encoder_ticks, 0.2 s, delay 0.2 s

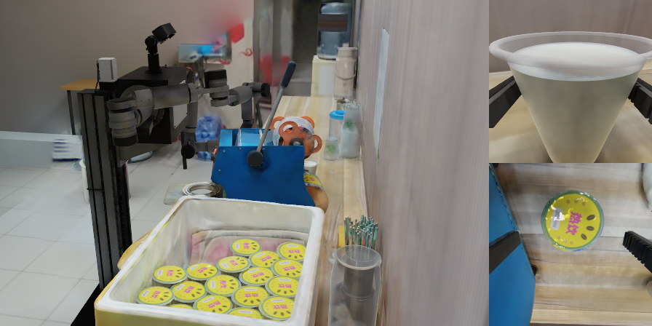R joints 4 120 -5 -41 95 87 -108, 347 57 186, 5 0 -100, 2 100 0, 92. L joints -87 -95 83 -95 -70 30 76, 591 317 86, 92 -37 -11, -37 -93 0, 74. Camera 519 -1777 870, -10 93 -34, 99 10 0
2092,3417,1988,1581,3129,3035,824,92,1063,966,2992,964,1248,2386,2915,74

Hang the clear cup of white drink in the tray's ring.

2189,3382,2041,1428,3178,3081,896,92,1241,858,3019,734,1397,2403,2847,69
